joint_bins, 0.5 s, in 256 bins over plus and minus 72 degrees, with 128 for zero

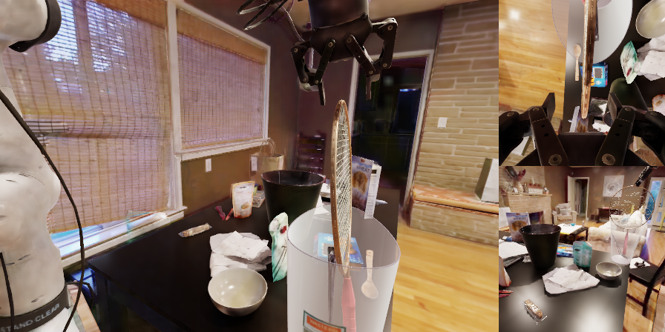R joints -21 -10 -33 -98 21 104 103, 403 -417 565, 50 6 -86, -34 93 -14, 66. Camera -6 -596 531, 71 68 -20, 70 -72 2

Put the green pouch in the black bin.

124 122 127 129 126 125 125 190
